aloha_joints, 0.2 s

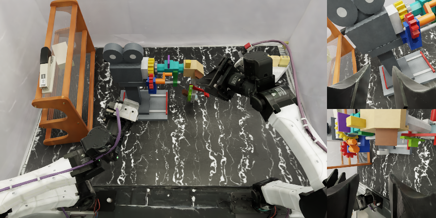R joints 20 69 69 -30 -19 52, 305 -106 285, 66 59 -47, 0 -63 -78, 45. L joints -59 44 29 21 -48 26, 249 151 272, 98 -19 6, -16 -92 -37, 32. Camera -172 -4 921, 52 4 -85, 2 -100 -4
[-1.024, 0.760, 0.501, 0.360, -0.840, 0.451, 0.36, 0.351, 1.209, 1.199, -0.515, -0.332, 0.904, 0.52]

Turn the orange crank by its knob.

[-1.024, 0.760, 0.501, 0.360, -0.840, 0.451, 0.36, 0.527, 1.086, 1.018, -0.230, 0.040, 1.168, 0.53]
